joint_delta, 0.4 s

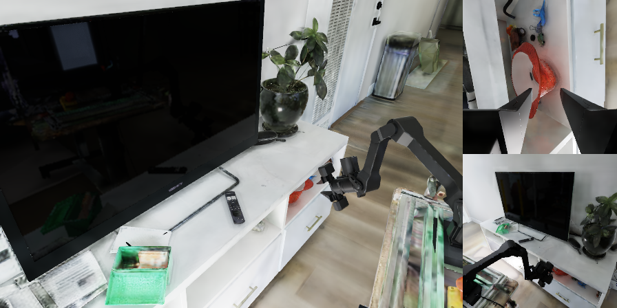R joints -47 163 71 53 -10 77, 370 -355 138, 65 -45 -62, -55 28 -78, 37. Camera 345 737 944, 31 -79 -54, -93 -38 2

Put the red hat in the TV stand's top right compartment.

R501473482474511505501
